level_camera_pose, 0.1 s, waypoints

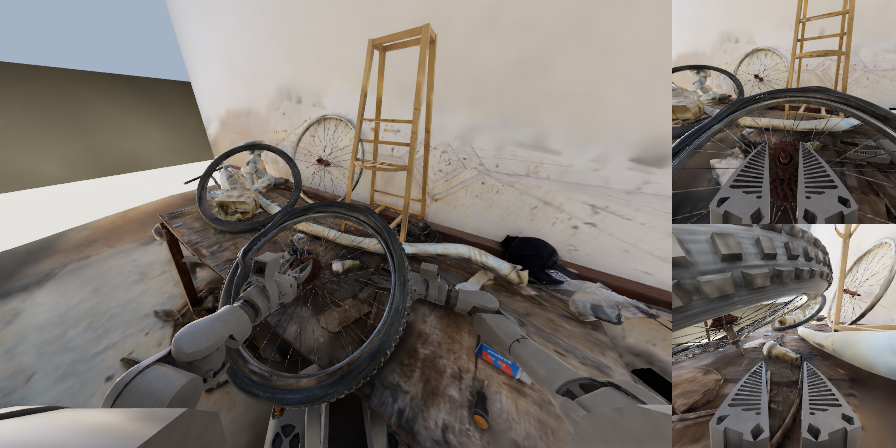R 165 539 548, -85 8 52, 53 7 85, 65. L -112 409 463, 29 26 92, 95 0 -31, 50. Base. Camera 578, 0 50 86, 100 0 0
R541635387415508552553507585065 L472602366529526592595500469050 B500500500

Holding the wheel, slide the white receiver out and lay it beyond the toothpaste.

R541635387415508552553507584066 L472602366530526592595500469050
